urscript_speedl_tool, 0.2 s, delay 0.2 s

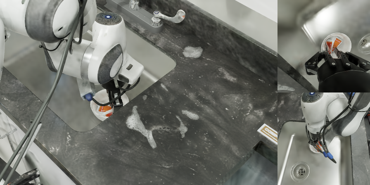R -74 1024 840, 0 100 -1, -25 1 97, 36. Camera 924, 0 75 66, 100 0 0

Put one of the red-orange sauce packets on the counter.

speedl(in_tool([0.003, -0.001, 0.032, 0.00, 0.00, 0.00]), a=5)
rq_move(151)
